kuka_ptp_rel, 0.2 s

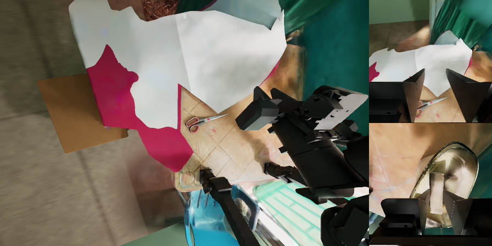R joints -35 81 63 -64 2 -80, 212 -356 117, 9 -10 -99, 70 -70 13, 22. L joints -1 69 75 -43 1 -1, 354 195 299, 79 -2 -61, -1 -100 2, 44. Camera 298 445 515, -7 -25 -97, 2 -97 25

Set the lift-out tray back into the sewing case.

R: PTP_REL {A1 0.03, A2 -0.04, A3 0.14, A4 -0.19, A5 0.00, A6 0.02}
R: GRIP(0.0)
L: GRIP(44.7)
